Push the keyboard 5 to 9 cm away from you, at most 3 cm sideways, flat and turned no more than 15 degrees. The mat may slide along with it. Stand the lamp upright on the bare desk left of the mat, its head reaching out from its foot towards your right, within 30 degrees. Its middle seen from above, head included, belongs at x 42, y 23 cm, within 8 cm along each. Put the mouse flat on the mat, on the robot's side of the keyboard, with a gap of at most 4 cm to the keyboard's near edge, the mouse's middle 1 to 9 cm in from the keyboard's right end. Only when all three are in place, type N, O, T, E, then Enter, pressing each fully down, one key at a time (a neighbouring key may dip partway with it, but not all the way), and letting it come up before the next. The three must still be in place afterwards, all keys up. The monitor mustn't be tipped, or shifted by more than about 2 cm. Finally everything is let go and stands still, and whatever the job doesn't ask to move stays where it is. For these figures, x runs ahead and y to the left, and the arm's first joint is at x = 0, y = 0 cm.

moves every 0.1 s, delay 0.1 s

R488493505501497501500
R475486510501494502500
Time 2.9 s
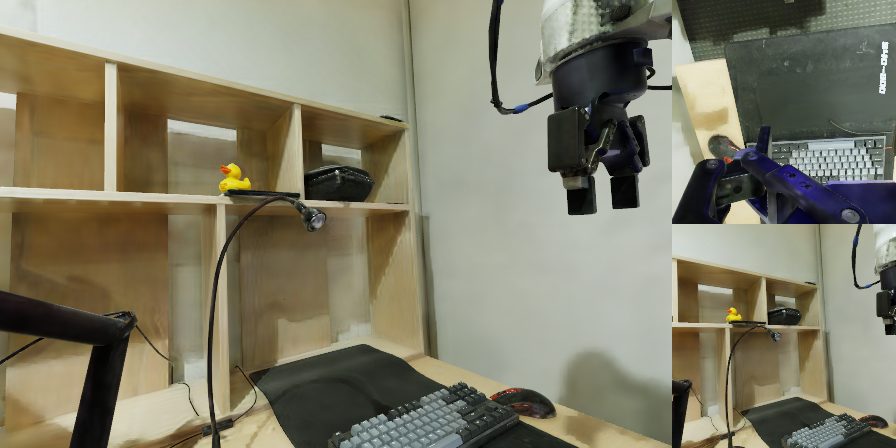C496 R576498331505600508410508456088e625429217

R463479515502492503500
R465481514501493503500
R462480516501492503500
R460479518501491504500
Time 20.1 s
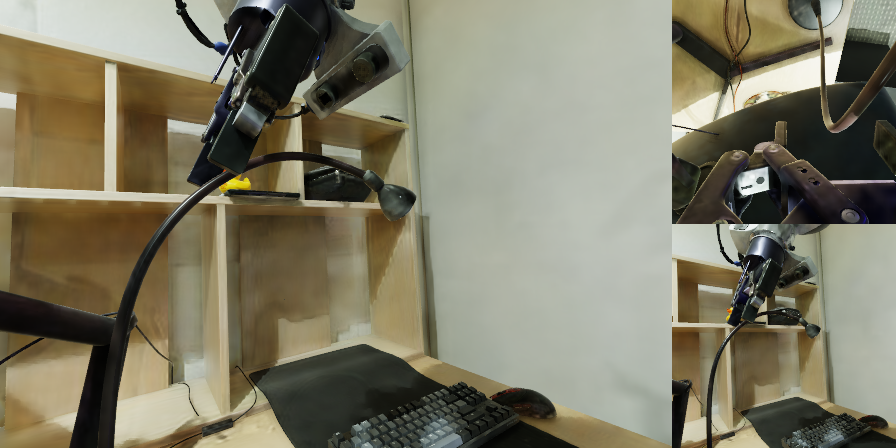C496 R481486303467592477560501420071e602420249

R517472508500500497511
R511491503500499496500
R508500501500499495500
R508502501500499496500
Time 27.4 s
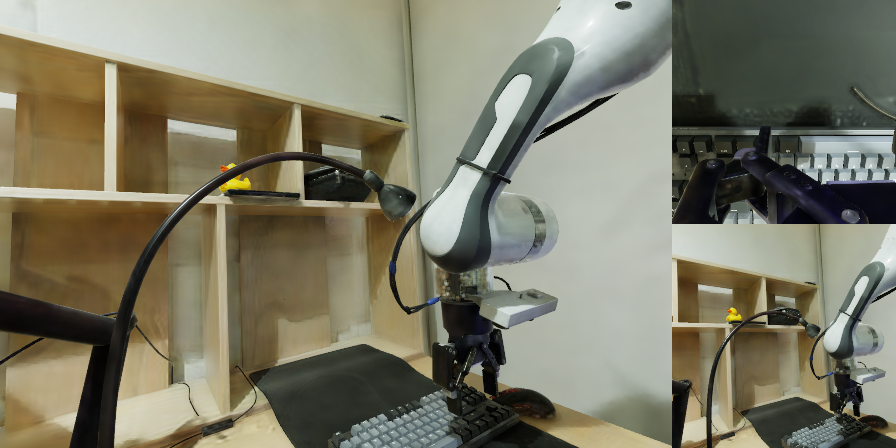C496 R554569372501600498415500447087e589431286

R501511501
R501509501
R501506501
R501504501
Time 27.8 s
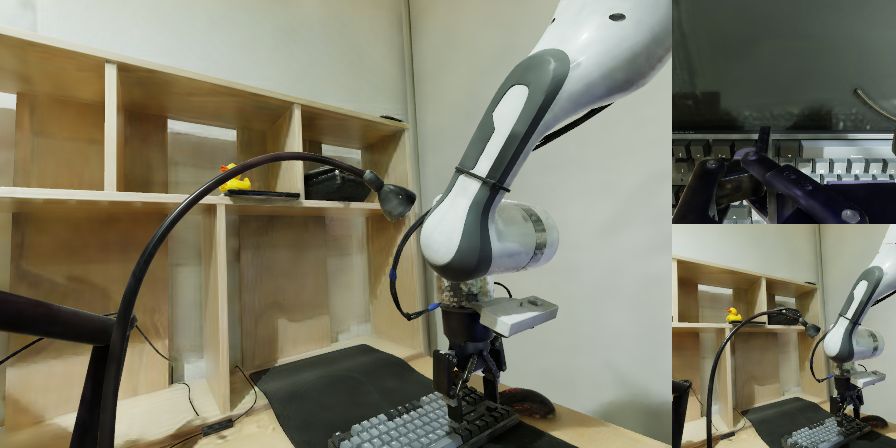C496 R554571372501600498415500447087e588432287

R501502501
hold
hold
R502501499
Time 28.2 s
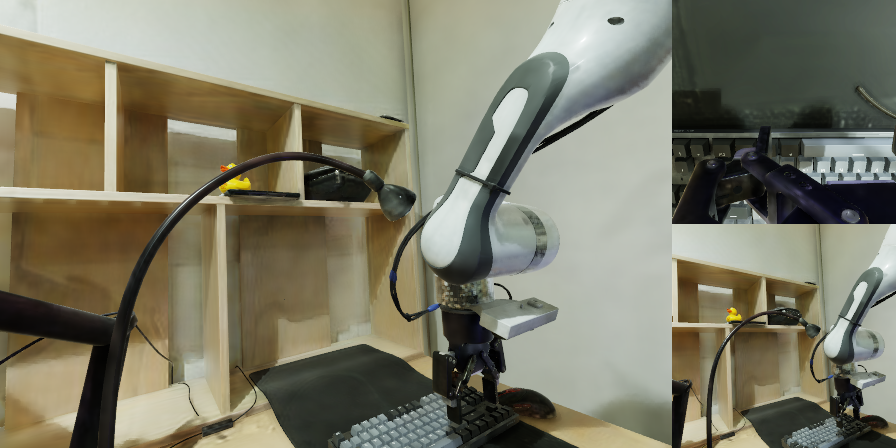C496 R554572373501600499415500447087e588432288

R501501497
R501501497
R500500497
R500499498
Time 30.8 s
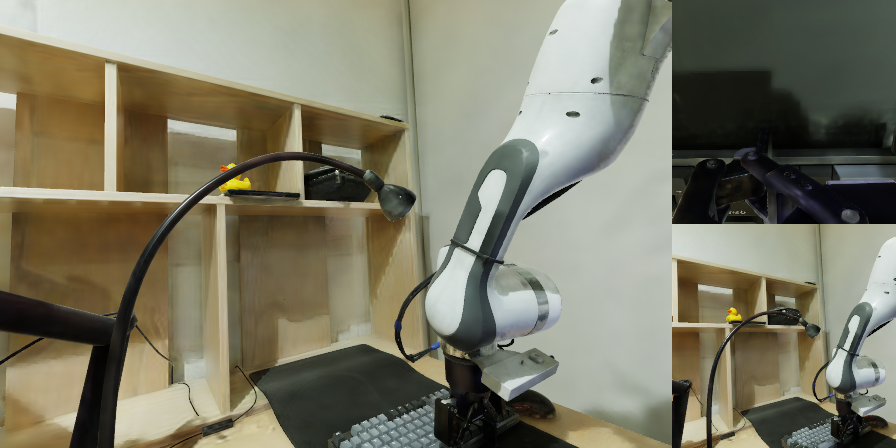C496 R555592379500600502414501449087e583443302

R479508530
R476507535
R475507537
R474506537
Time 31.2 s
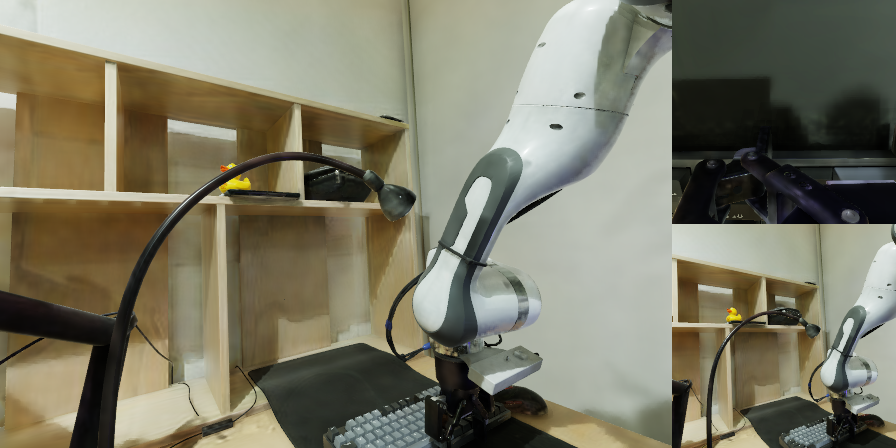C496 R552593384500600500415500448087e582446305

R473506537
R473506536
R472506536
R472506537
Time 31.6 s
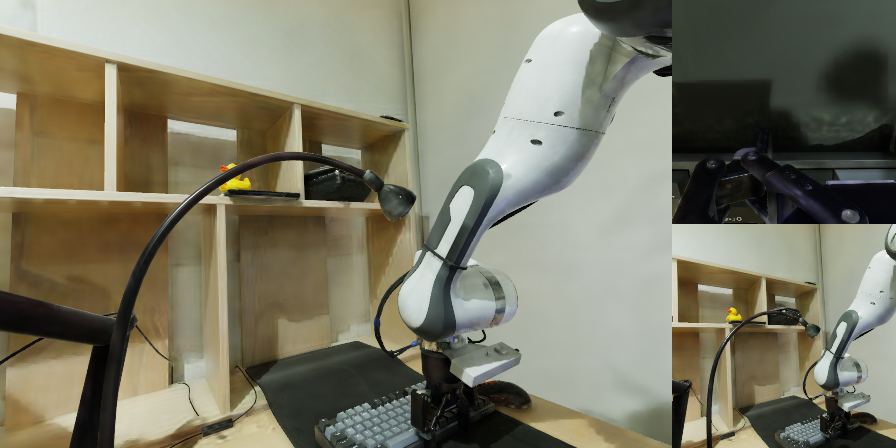C496 R548593390500600499415500448087e581451308

R476506530
R479505525
R482505521
R483504520
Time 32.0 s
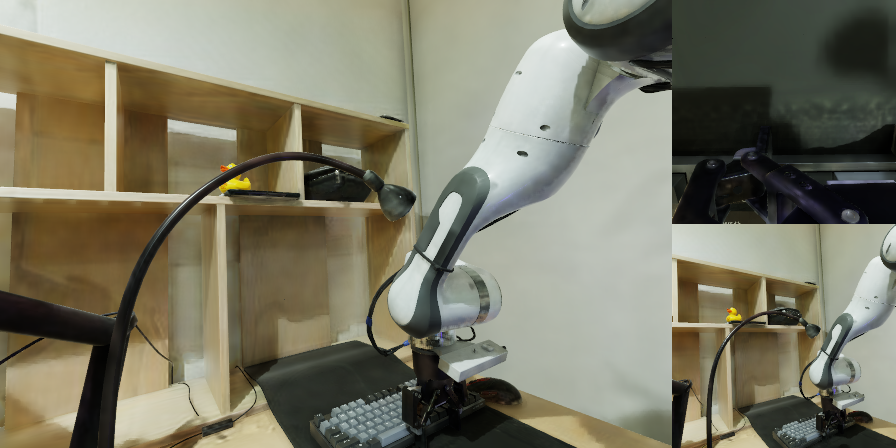C496 R546594394501600498415500447087e579454310

R492497510
R502491500
R504490498
R511475496502498501500
R517462494501496501500
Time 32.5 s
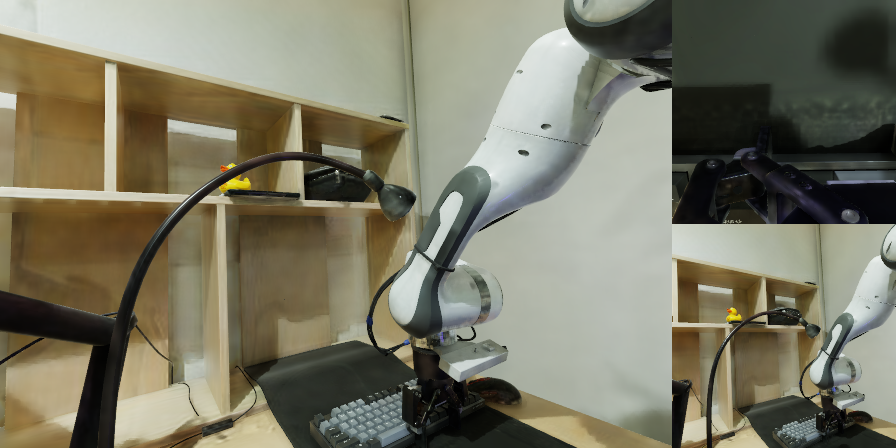C496 R546593394500600499415500448087e580452309

R521449500500492500500
R523442504499489500500
R524442514498487499500
R523446522497486499500
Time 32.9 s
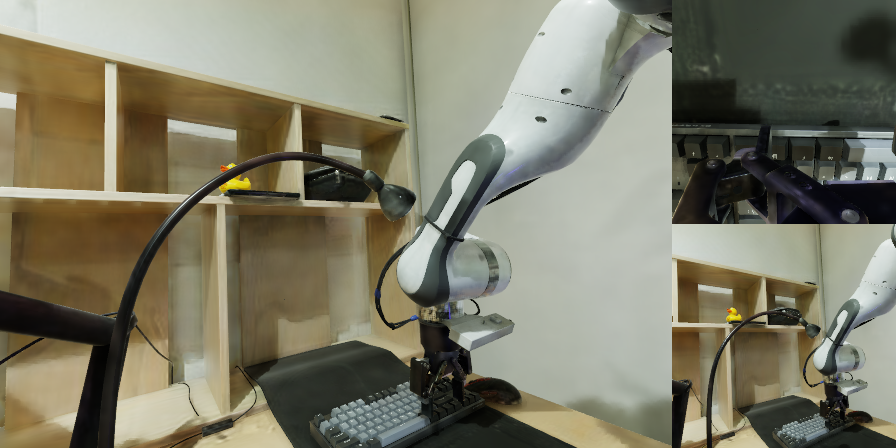C496 R550580397499600502418500443087e584446305

R520452531497486499500
R517457538497486499500
R510473529497489499500
R504487517497492499500
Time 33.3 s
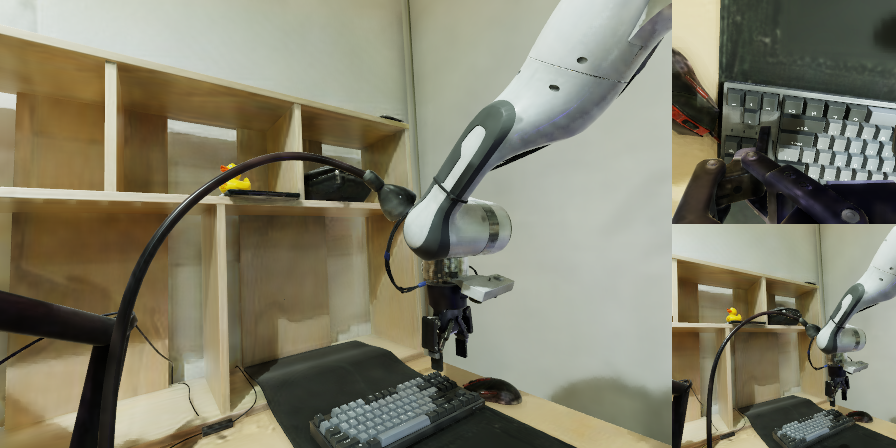C496 R557564406499600502424501435087e588443303

R499499507497494499500
R496506502497495499500
R496507502497496499500
R497505502497497500500
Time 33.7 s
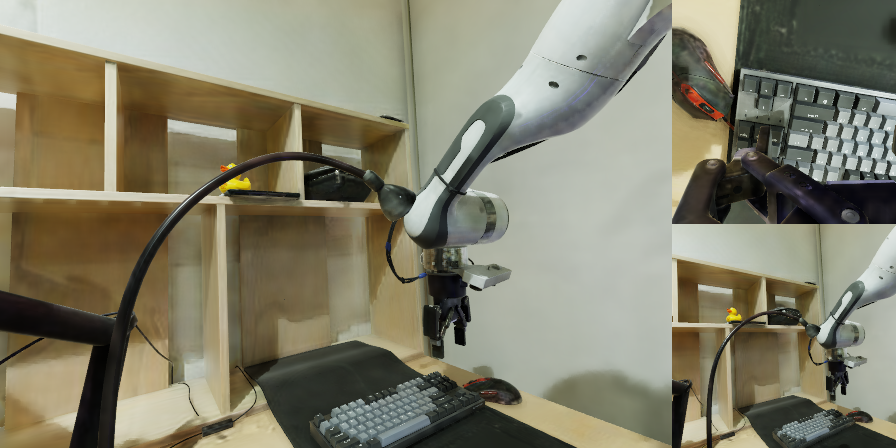C496 R558561408500600502426501432087e589443304

R498503503497497500500
R499502503
R499500502
hold
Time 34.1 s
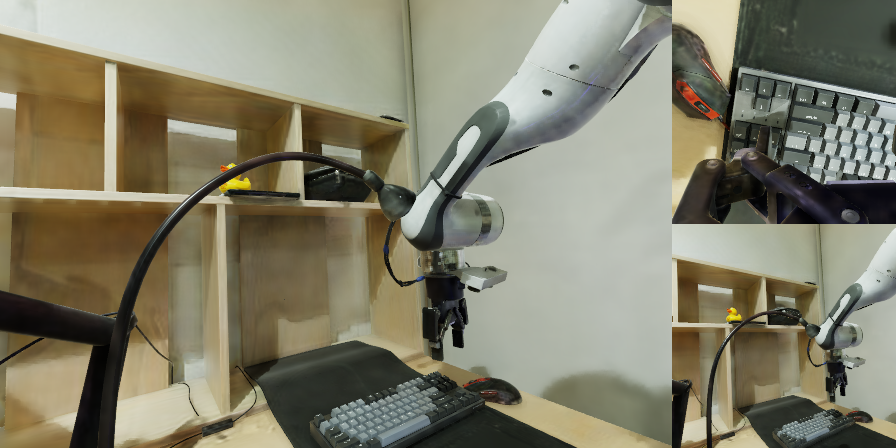C496 R558563409500600499429500430087e589445305

hold
R499499498
R499499498
R500500498
R500500498
R500500498
R499500498
R499500498
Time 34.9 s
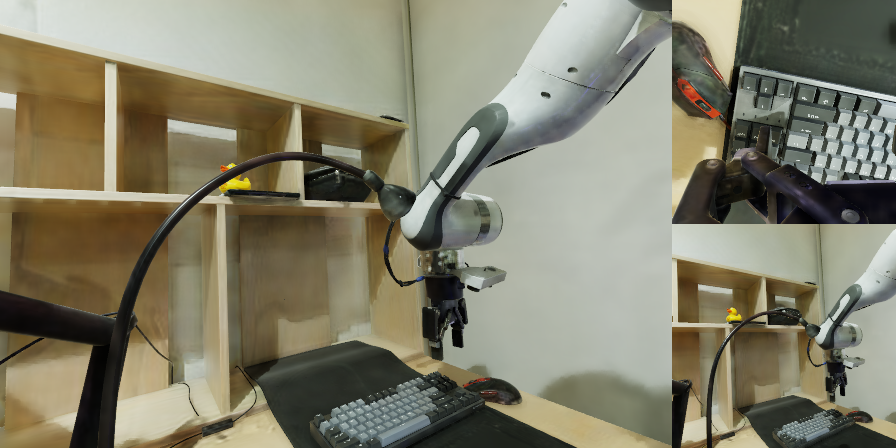C496 R558563410500600499429499430087e589445306

R499500498
R500500498
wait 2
R513503507501495500500
R525506515501490500500
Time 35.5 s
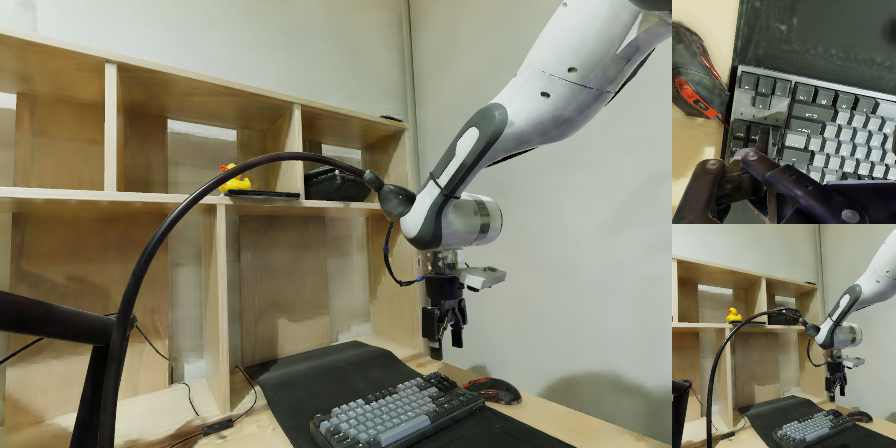C496 R558563409500600499429499430087e589445306

R530507520501489500500
R534510526501487500500
R533512532501485500500
R528512532501485500500
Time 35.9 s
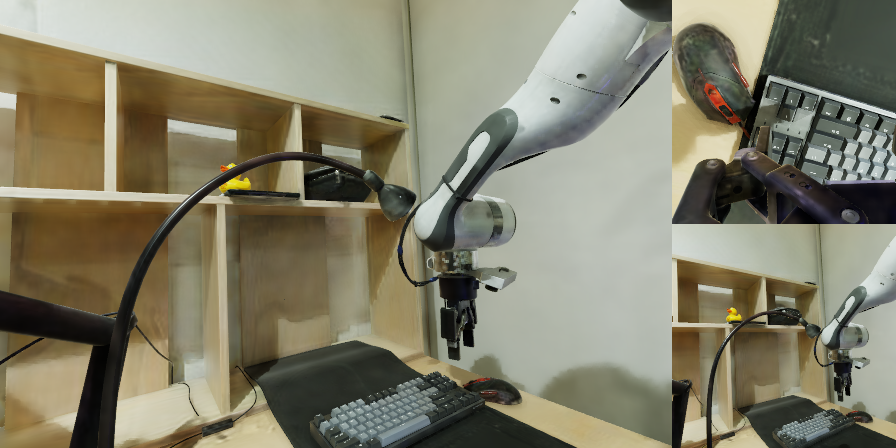C496 R567564413500600499437499422087e592446308

R529513534501485500500
R529512533500485499500
R527511532500486499500
R519508526500490499500
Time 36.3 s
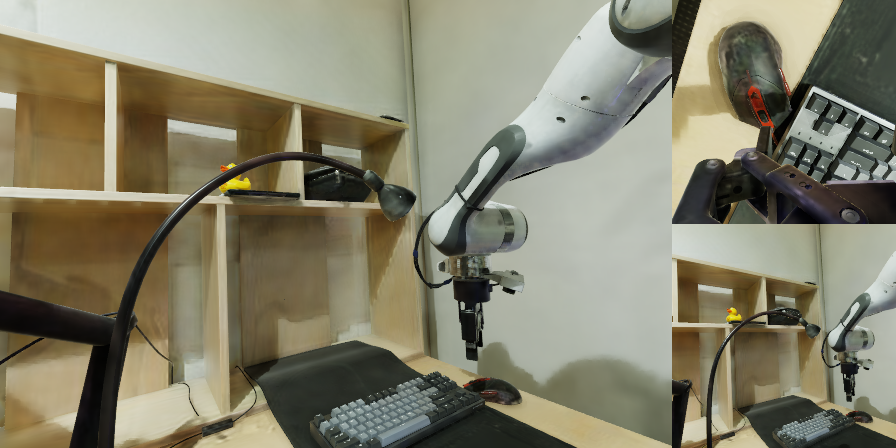C496 R577567420499600499450499413087e596451312

R516508524501491499500
R514507521501491498500
R513506519501492498500
R513505518500493498500
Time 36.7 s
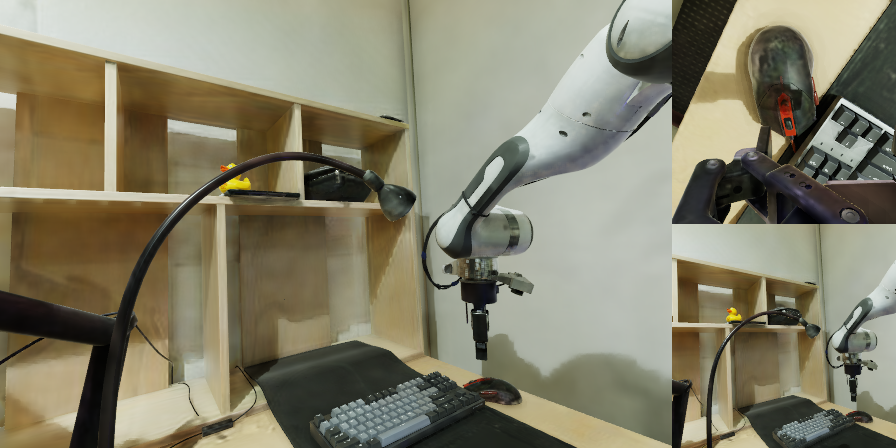C496 R582569425498600499458498409087e598455315

R512505517500494498500
R511505516500495498500
R511505515501495497500
R510505514501495497500
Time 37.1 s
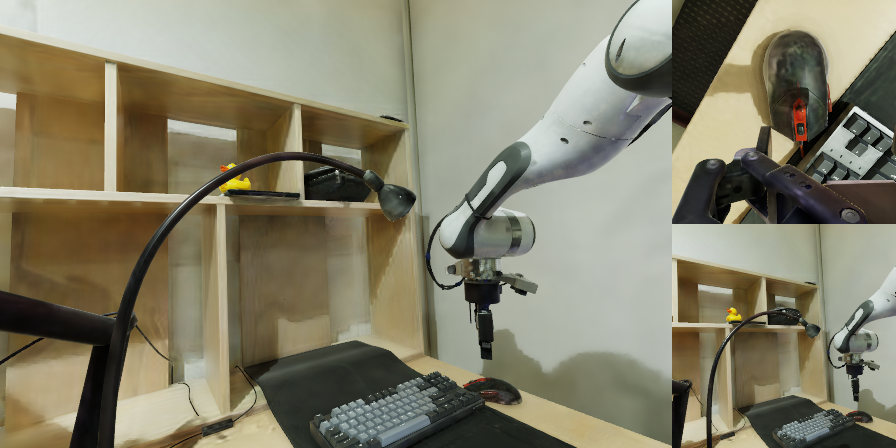C496 R585569427498600499463498407087e600457317

R510505513501495497500
R509504512500496497500
R507503510500498497500
R505502509500499497500
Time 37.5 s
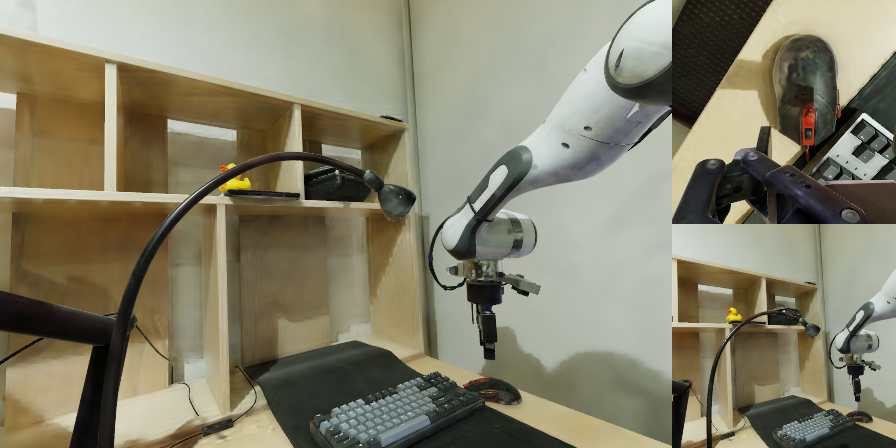C496 R587570429498600499466498406087e600459318

R504502508501499497500
R504502508501499497500
R504502507501499497500
R503502507
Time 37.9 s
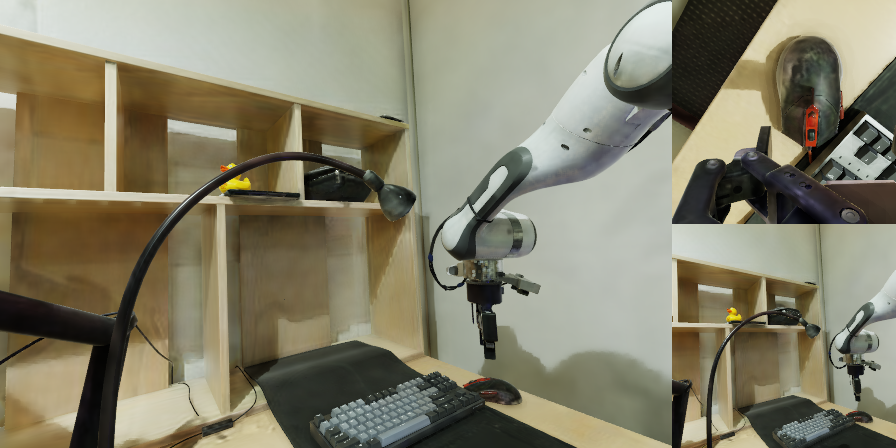C496 R587570430499600499467499406087e600459319

R502502505
R501502503
hold
hold
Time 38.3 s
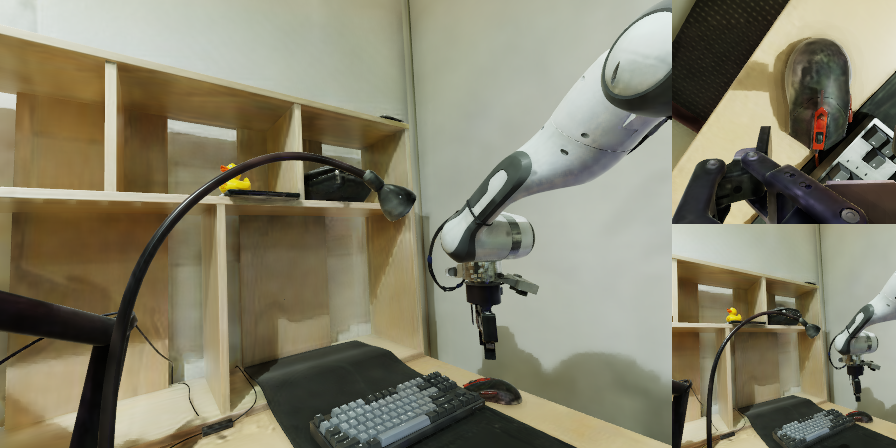C496 R588571431500600500468500405087e600461320

hold
R500498499
R500499498
hold
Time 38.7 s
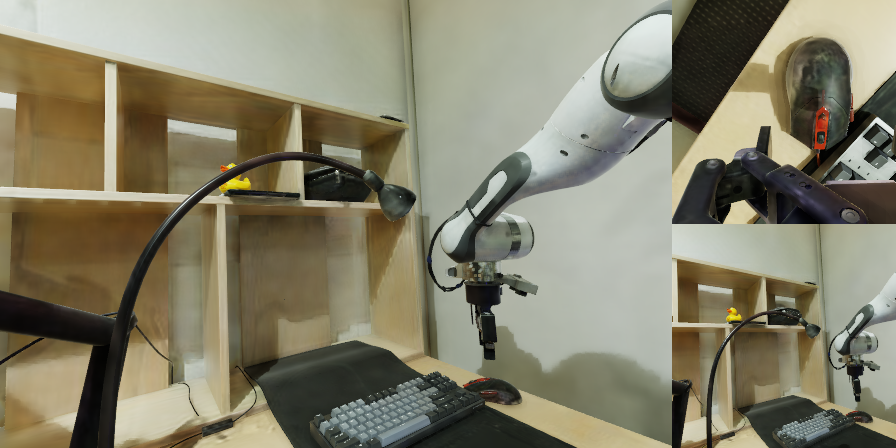C496 R588571432500600500467500406087e600461320

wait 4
R499512497
R499526496500498500500
R499537496
R499543499
R499544503
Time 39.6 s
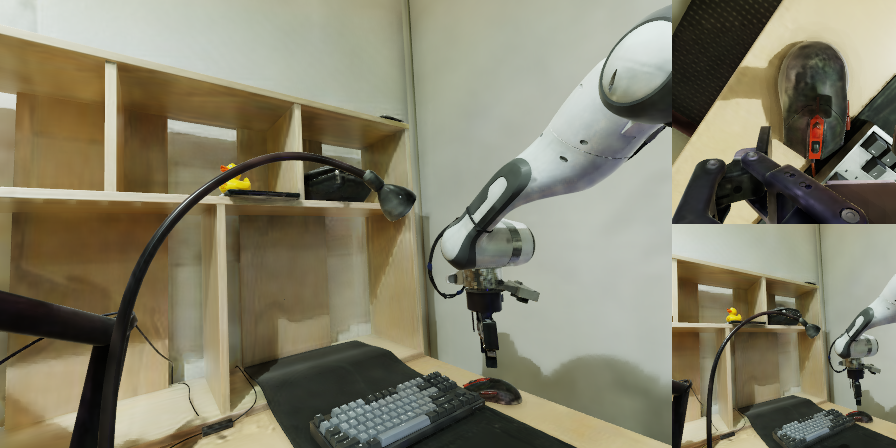C496 R588576430501600498467498406087e600463321

R499542505
R499534506
R500526507
R500520508
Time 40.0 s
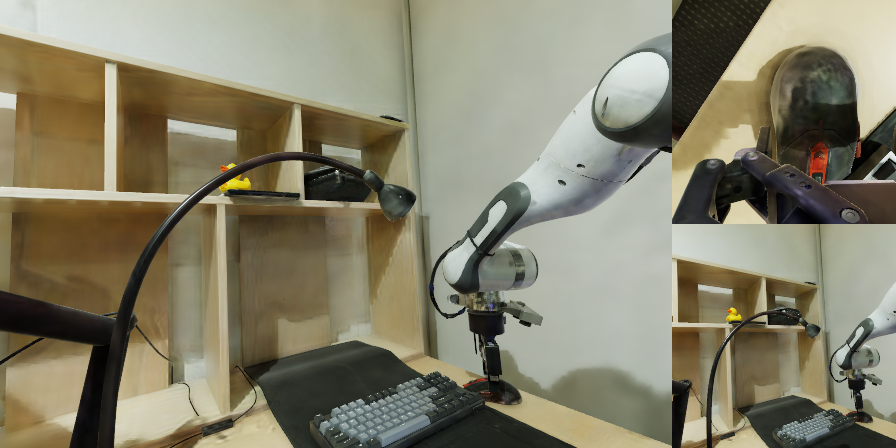C496 R588588428500600497468497405087e600468323

R500516509
R500511509
R500508510
R500505510503499500460
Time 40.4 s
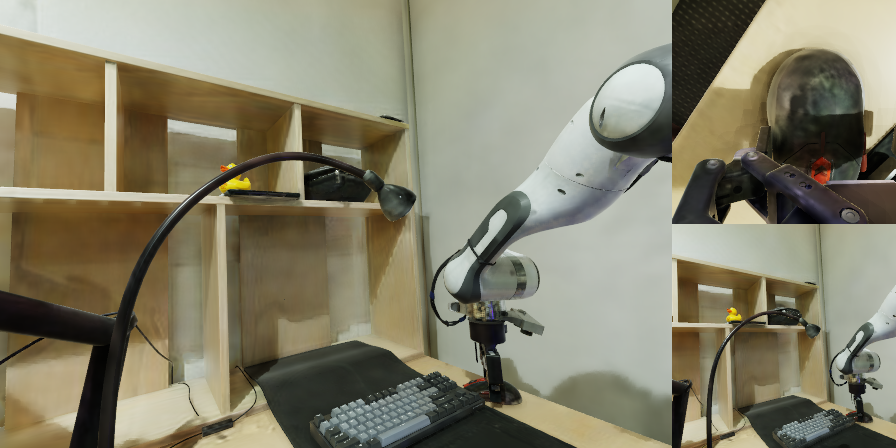C496 R587592428500600497468497405087e600470324

R500504510503499500460
R500504510503499500460
R498506506502499501460
R497508502500499501460
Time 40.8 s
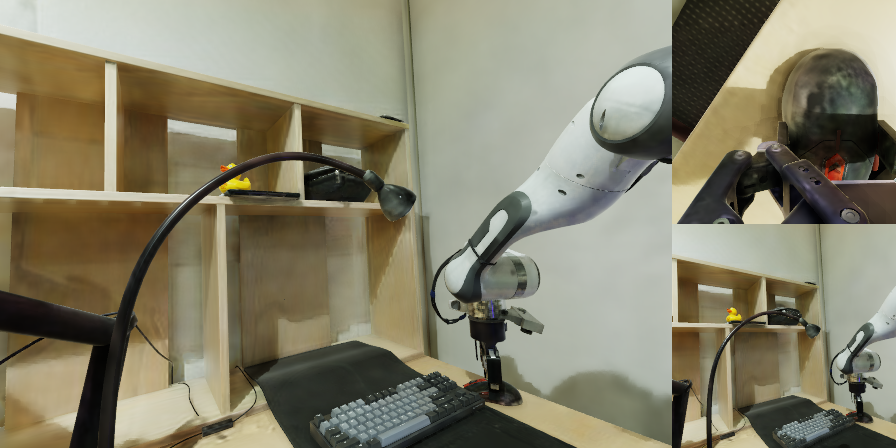C496 R588591430501600499468499405063e600470324

R497508501500499501460
R497508501500499501460
R497508501500499501460
R497508501
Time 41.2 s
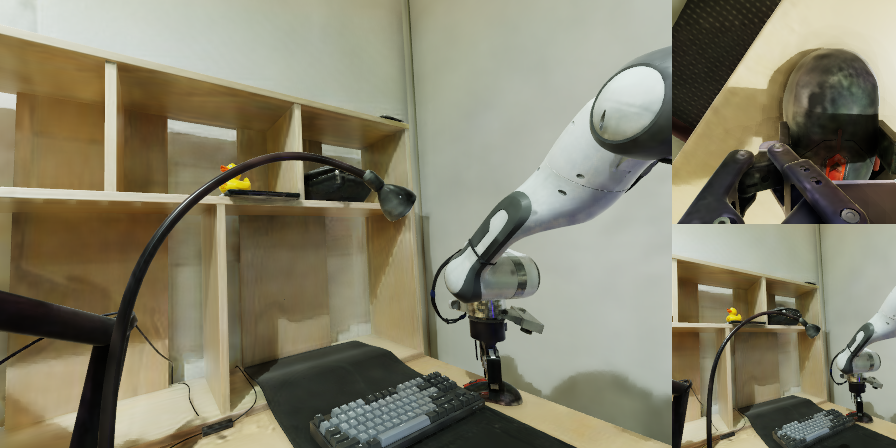C496 R588591430501600499468499405062e600470324

R496508501
R497508501
R497508501
R501503500500501501490
R505499500500502501490
R510498499500504501490
R515496498500505501490
R517496497500506501490
R520496496500506501490
R522495496500506500490
R523495495500506500490
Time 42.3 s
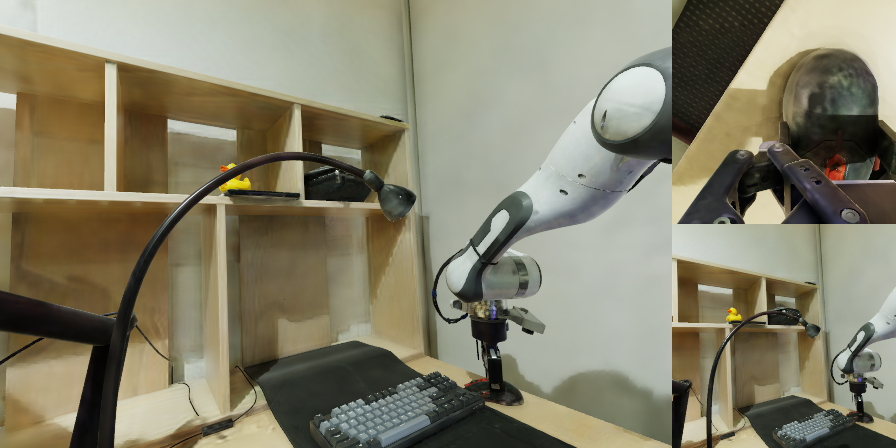C496 R589591430500600499466499406062e601470324

R523495494500506500490
R522495494500505500490
R518495494500504500490
R515495494500504500490
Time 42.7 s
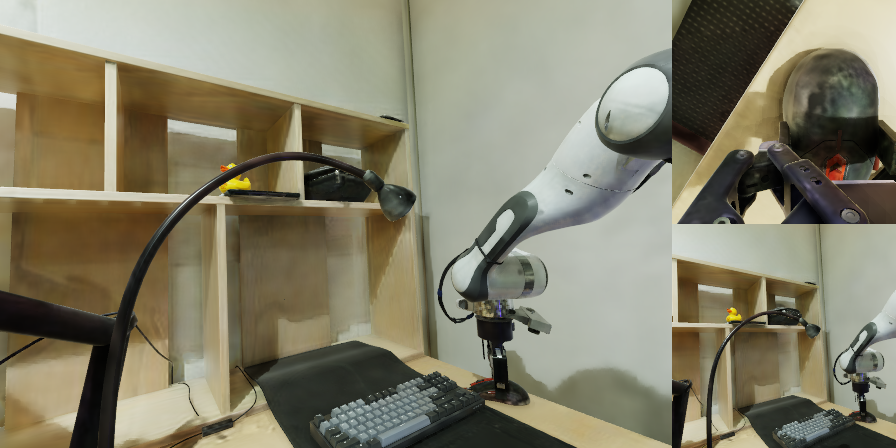C496 R593591430500600499463499407062e602470324

R511495493500503500490
R508495493
R507495493
R507495493
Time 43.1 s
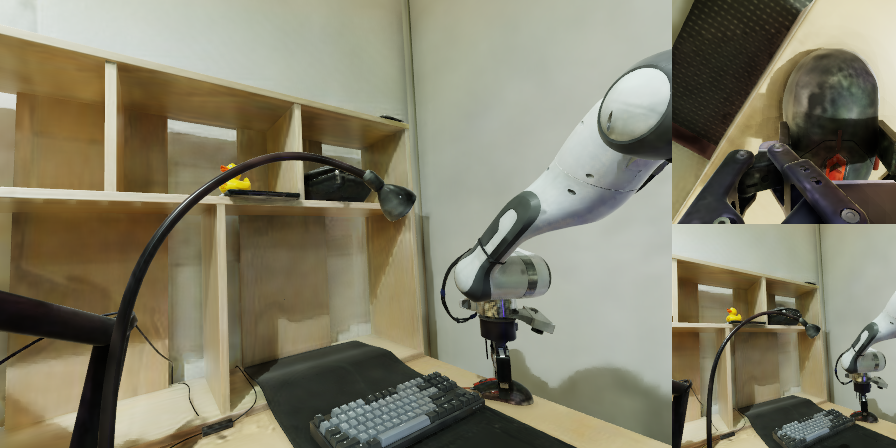C496 R595591430500600499462499407062e603470324

R506495494
R504495495
R502495496
R500495498
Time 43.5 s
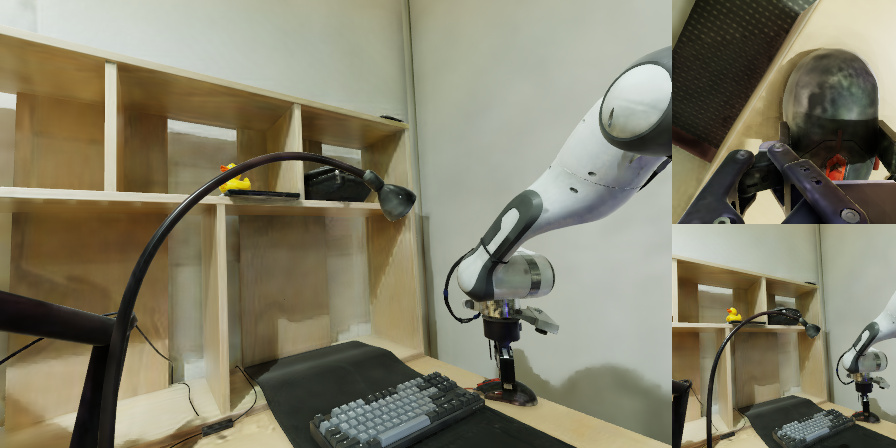C496 R596591429500600498461499408062e603469324

R498495500
R497496501
R497497502
R498498502
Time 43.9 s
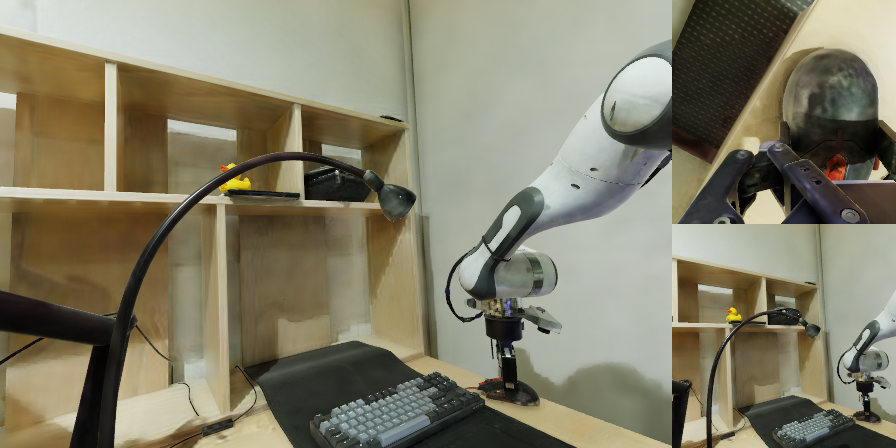C496 R597590428500600499460499408062e603468323

R499500502
hold
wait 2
R502500498500508500490
R505499495500517500490
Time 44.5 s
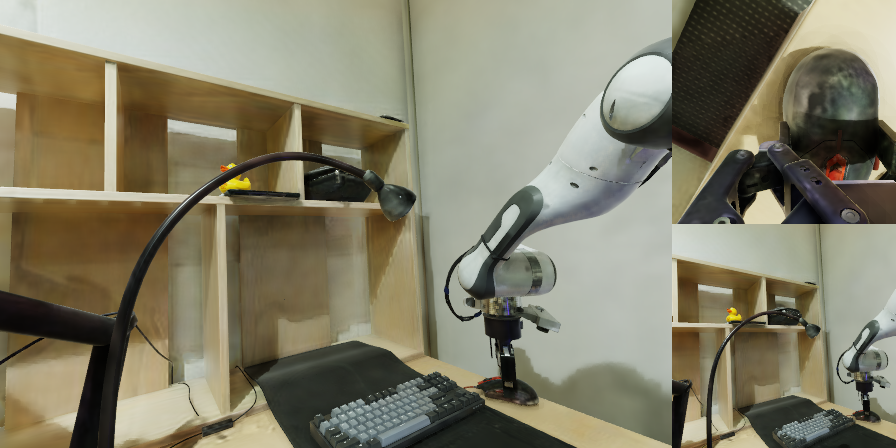C496 R596590428500600499460499409062e603467323

R508498491500523500490
R510497489500526500490
R510495487500527500490
R510494486500528499490
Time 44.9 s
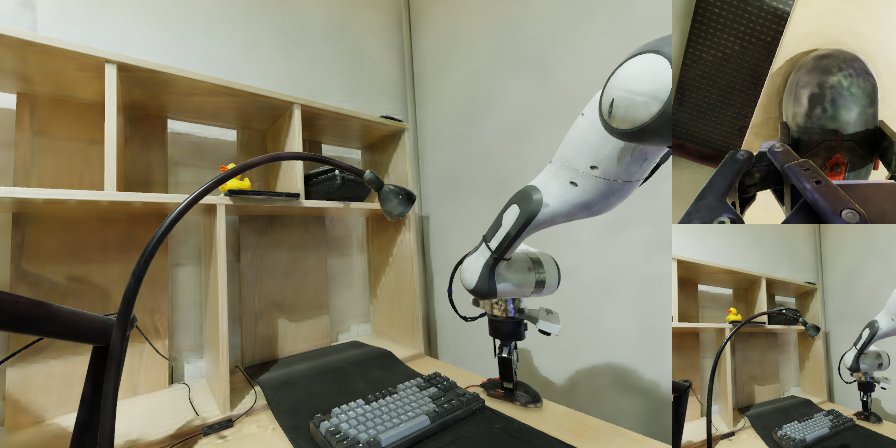C496 R598590427499600499441499420062e602466322

R511494486500528499490
R511494485500528499490
R510495485500528499490
R510495485500528499490
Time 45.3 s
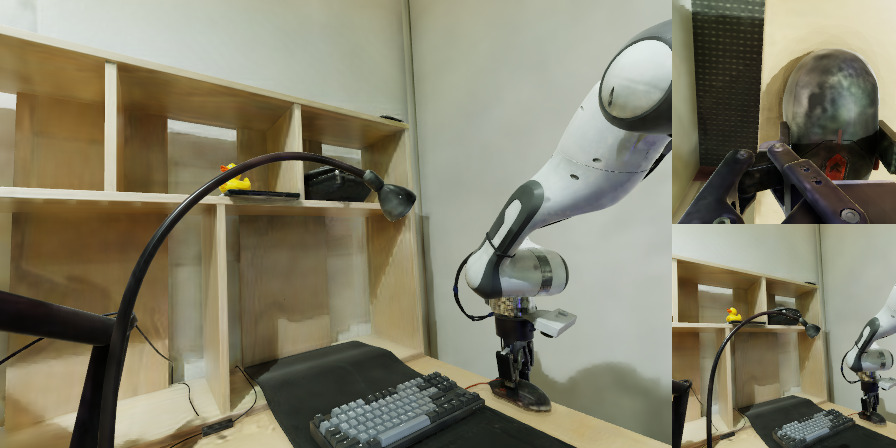C496 R601589424500600499420499440062e601463321

R508495485500528500490
R507496485500528500490
R506496485500528500490
R506496486500528500490
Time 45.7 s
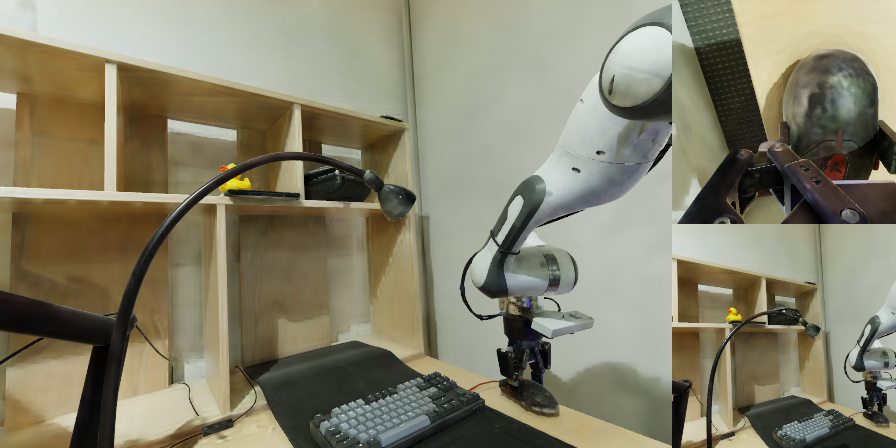C496 R604588421499600499406499465062e600460319

R505496486500528500490
R503496487500528500490
R501497487499528500490
R499497487499527500490
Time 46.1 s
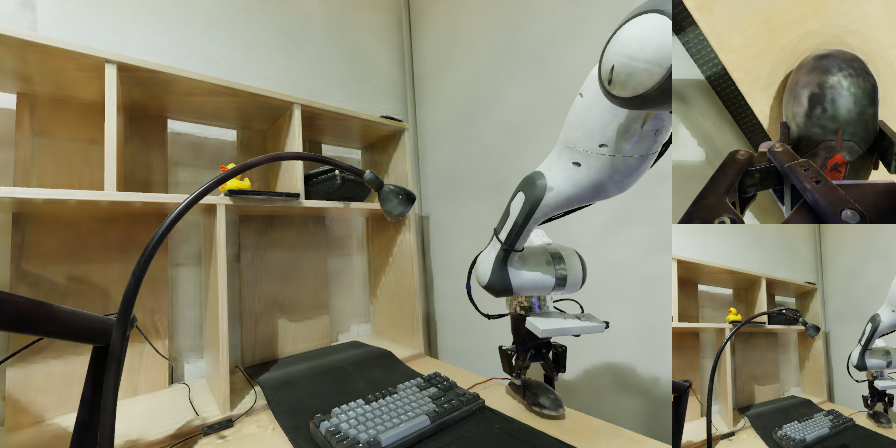C496 R606587418499600500400499494062e598457317

R497498486499527500490
R496498485500527499490
R487498480500528499490
R479498474500528500490
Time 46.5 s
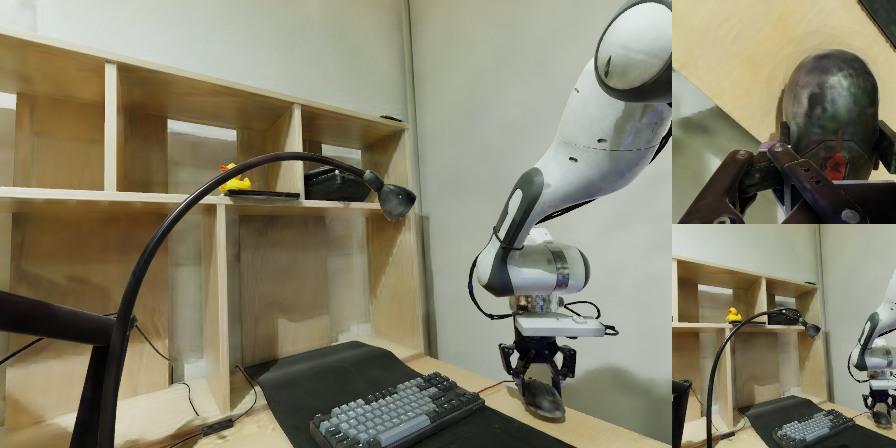C496 R606587414499600500403499523062e595455315

R467499472500527500490
R460499471499525500490
R466499476499519500490
R465500478499519500490
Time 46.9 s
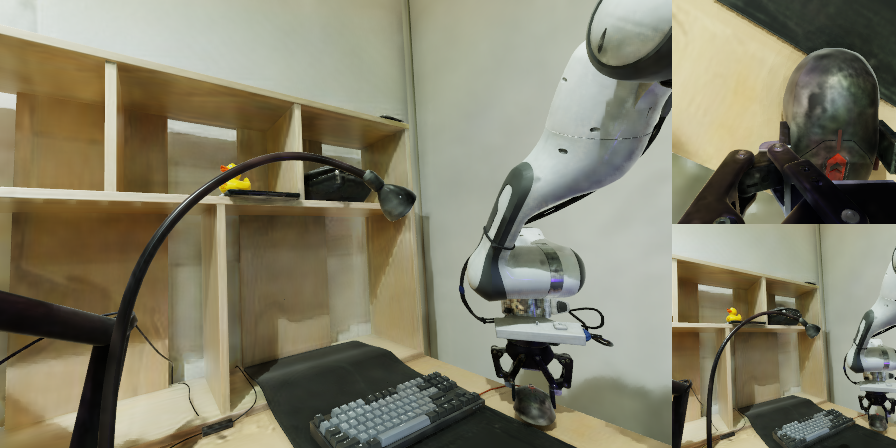C496 R597587408499600500413499549062e590452312

R464500478500520500490
R470500481500517500490
R469500481500516500490
R471500482499515500490
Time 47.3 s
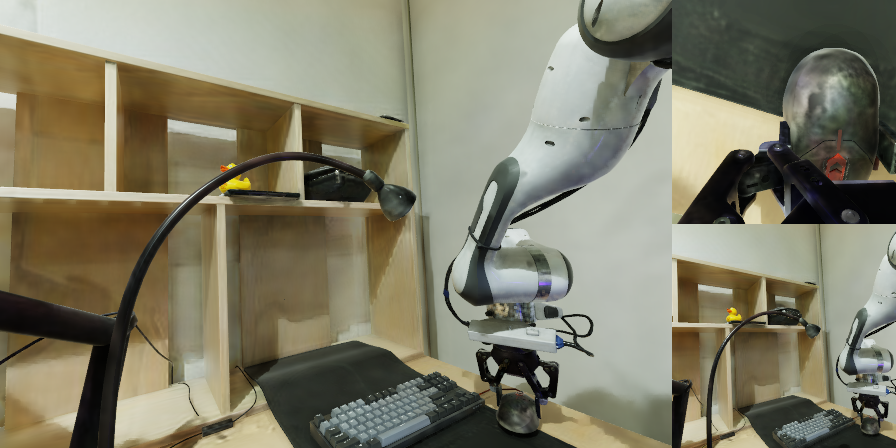C496 R587587402499600501424499565062e585449308

R473500484499514500490
R476500486499511500490
R483500490499508500490
R486501492499505500490
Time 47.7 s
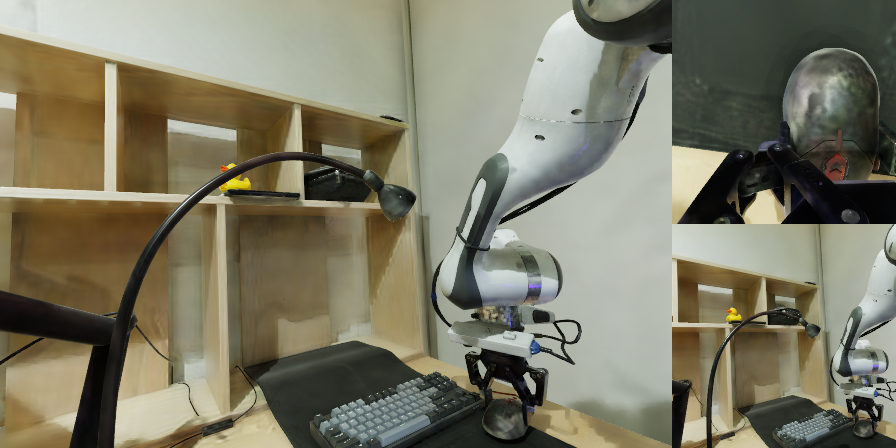C496 R579587398500600500434499575062e581448306

R488502494
R488503495
R487503495
R487504495
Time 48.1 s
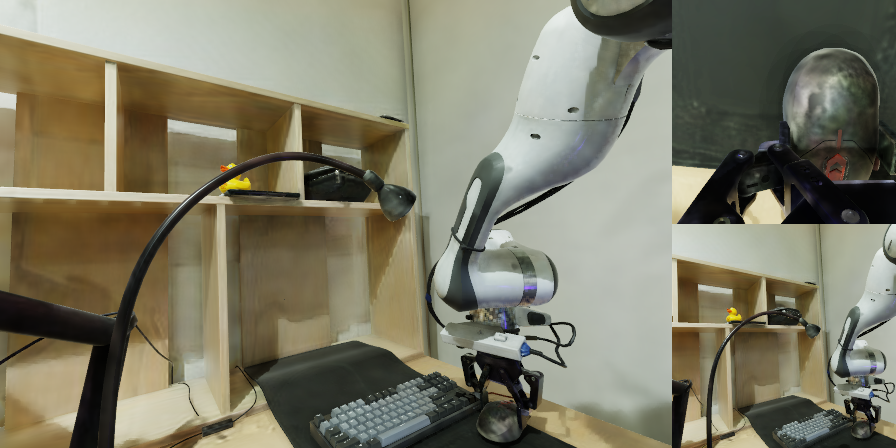C496 R577587397500600500437500578062e580448305

R486504496500500500490
R487504496
R490504497
R492503497
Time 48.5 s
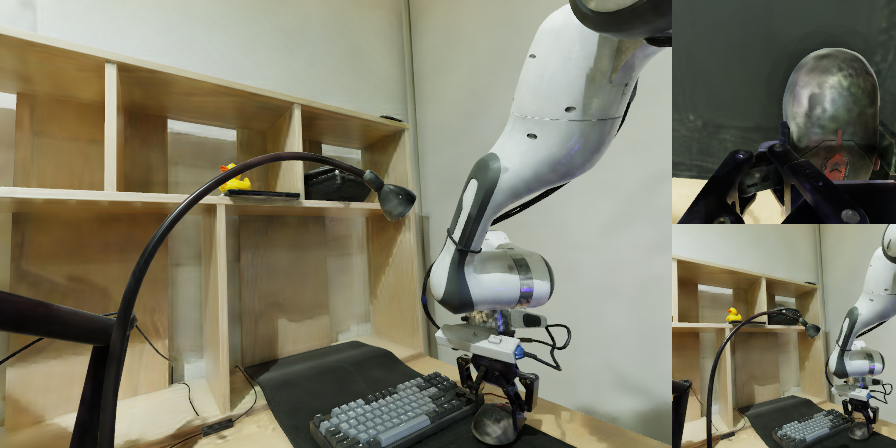C496 R574588396500600501438499578062e579448304

R495503498
R495503499
R495502499
R495502499
R496502499
R496502499
R497502499
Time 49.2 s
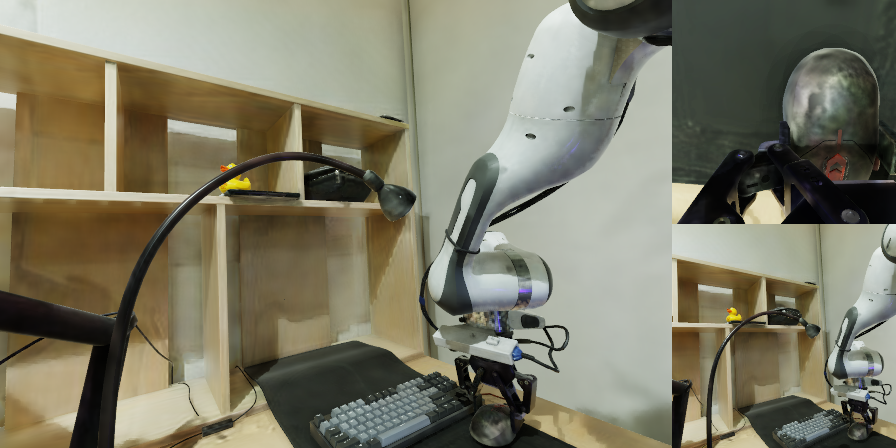C496 R573588396500600501437499578062e578448304

R499502500
hold
R501501501
R502501501
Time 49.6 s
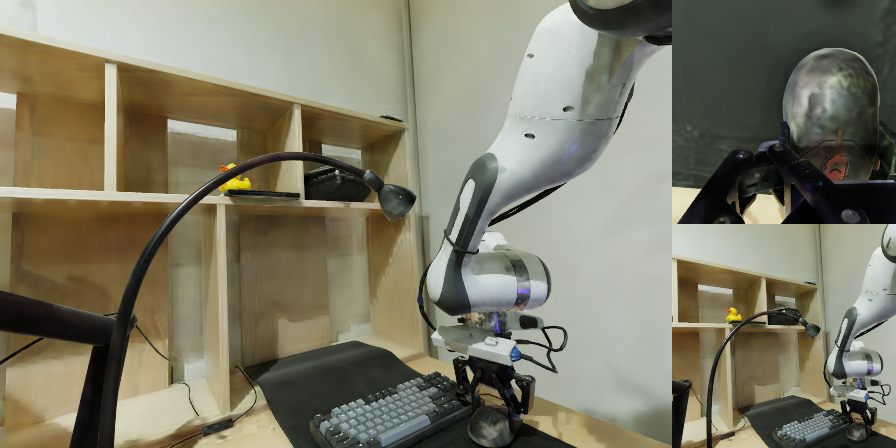C496 R572588395499600500437499578062e578448304

R502501501
R501501501
hold
hold
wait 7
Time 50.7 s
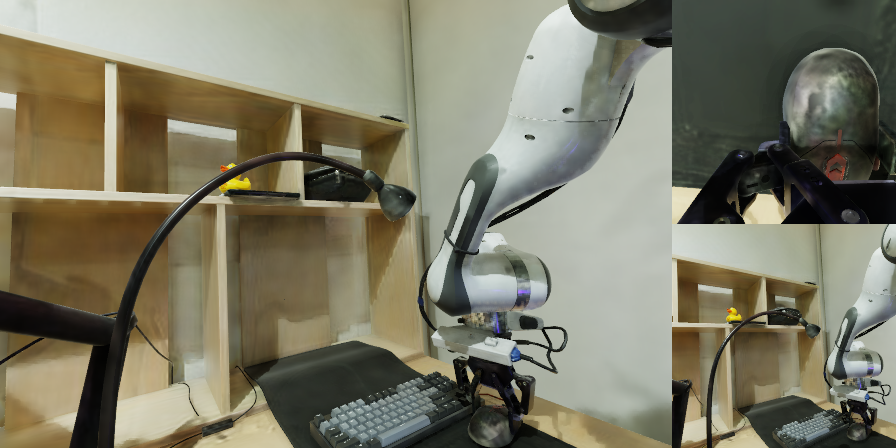C496 R572589396500600500437499578062e578448305

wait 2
R500503499
R500507499
R500510499
R500512500
R500509501
R500507502
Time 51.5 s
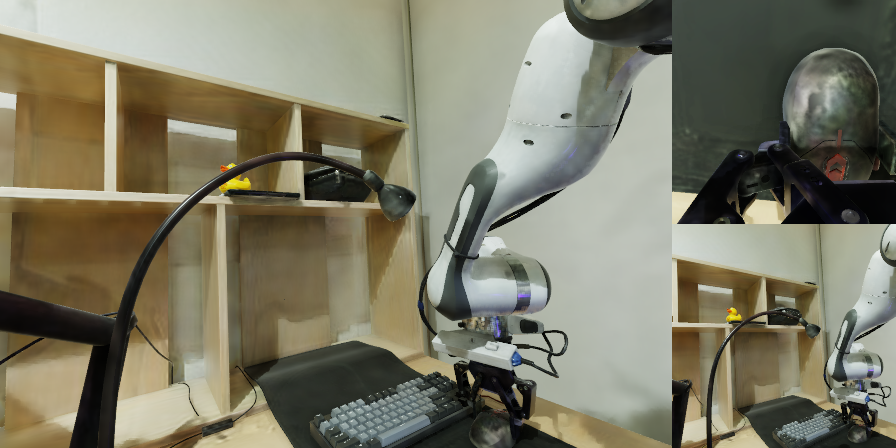C496 R573590395500600499437500578062e578449305

R500507502501501500516
R500507502501501500516
R500507502501501500516
R500506502501500500509
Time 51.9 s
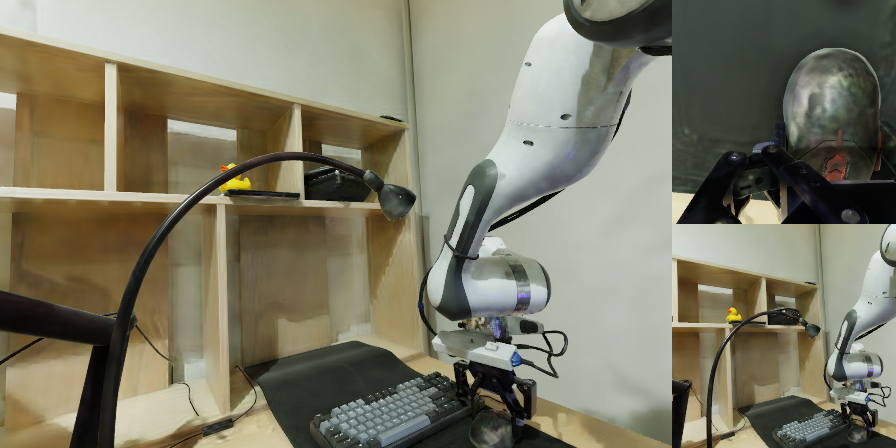C496 R573591395500600499437501578072e578449306

R500504502
R499501502
hold
R499498501
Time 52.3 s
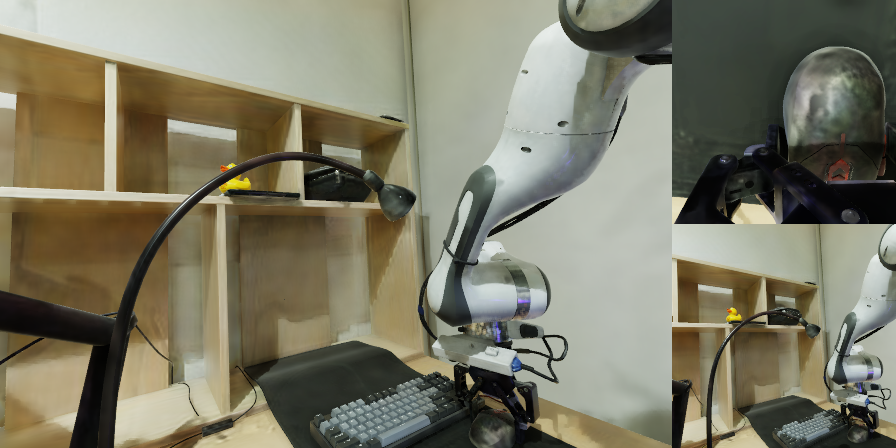C496 R573592395500600500437501578077e578451306

hold
hold
R499499499
R499482498
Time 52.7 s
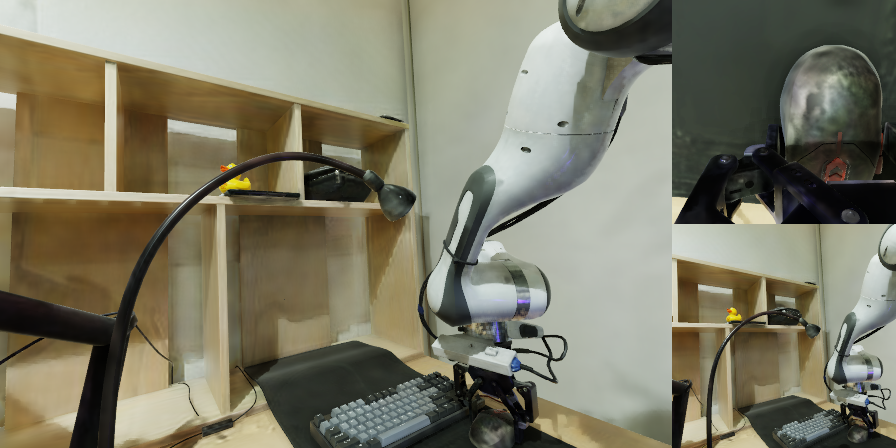C496 R573592396500600500437500578077e578450306

R500465498
R497448498
R496437494
R488432490
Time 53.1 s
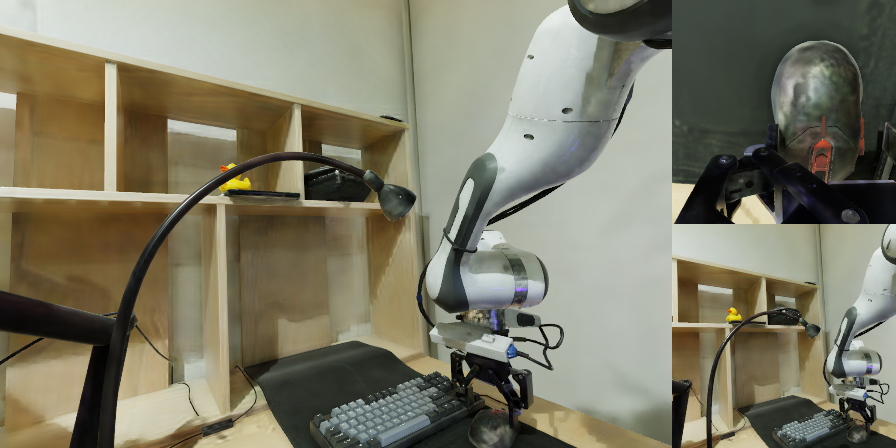C496 R571585398498600502437497578077e579447304

R480432487497500498500
R485452486497500497500
R493472487497500497500
R503489489497500496500
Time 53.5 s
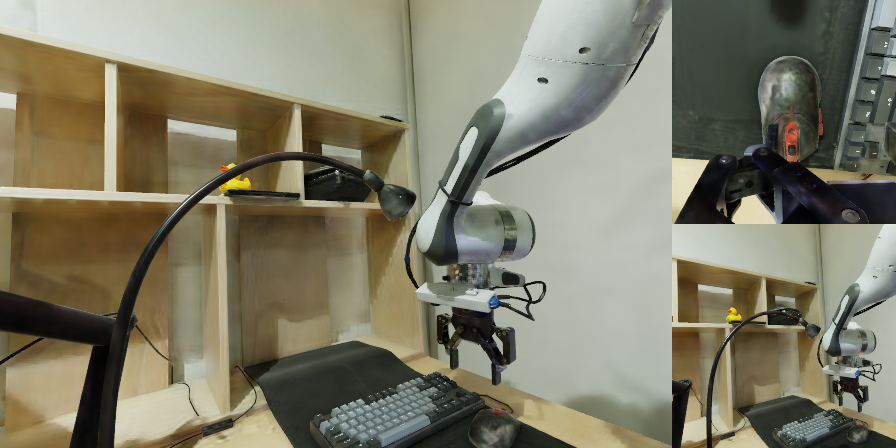C496 R565567398496600502437496578077e581440297

R509499490497500496500
R510500490497500496500
R509500491498500496500
R506500492498500497500
